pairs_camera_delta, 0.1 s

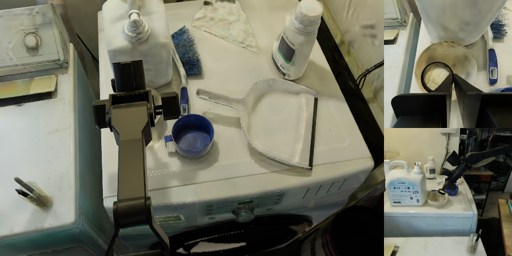R -129 -50 824, -11 -15 98, 99 -13 9, 1. Camera 784, 0 -50 -86

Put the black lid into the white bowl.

position x=-4 y=-5 z=+32 rotation rx=+0.1 ry=+0.0 rz=-0.2 grip=-1
